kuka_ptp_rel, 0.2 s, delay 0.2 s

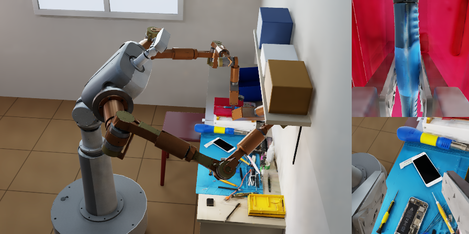R joints 24 64 51 -69 101 101 -49, 738 -47 273, -41 63 -66, 90 38 -19, 36. L joints -34 47 -16 -106 -80 99 -78, 722 287 112, 3 0 -100, -1 -100 0, 11. Base. Camera 604 -1597 1325, -8 82 -56, 99 10 0

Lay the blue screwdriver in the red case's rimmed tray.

L: GRIP(8.6)
